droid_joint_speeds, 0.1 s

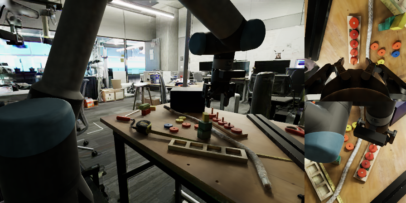R joints -193 -68 97 -121 -84 105, 630 21 88, 6 10 -99, -88 47 0, 74. Camera -1 -319 250, 61 76 -21, 78 -63 -2

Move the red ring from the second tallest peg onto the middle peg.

[0.00, 0.07, 0.07, -0.14, 0.00, -0.03, 0.47]
